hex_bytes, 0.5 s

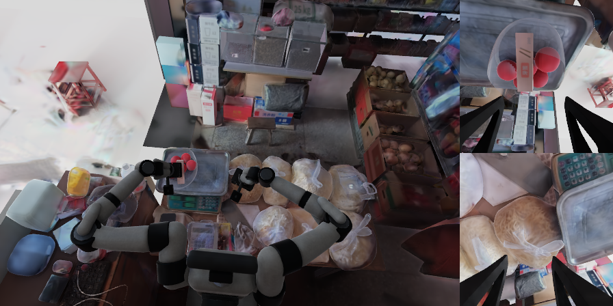R 82 1039 519, -5 98 20, -90 -13 41, 48. L -258 1035 579, -4 90 44, -100 0 -9, 68. Camera 1318, 2 83 55, 100 -2 0

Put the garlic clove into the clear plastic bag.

done
